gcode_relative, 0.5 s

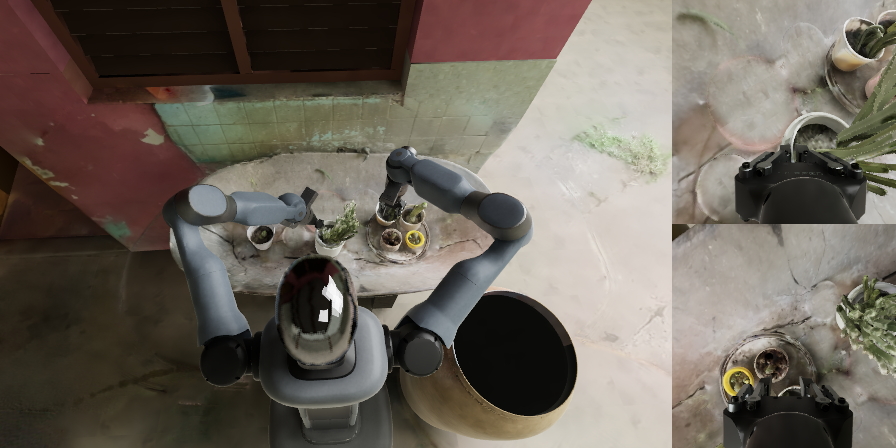R 514 -252 235, 1 0 -100, 50 87 0, 38. L 548 -2 128, 27 -32 -91, -63 -77 8, 9. Camera -142 -18 1338, 50 -3 -87, -5 -100 0

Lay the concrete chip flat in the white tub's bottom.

T1 G91 G1 X0.0 Y0.0 Z0.0 A0.0 B0.0 C0.0 S38.9
T2 G91 G1 X-0.1 Y0.9 Z-9.3 A0.1 B-0.1 C-0.1 S0.0
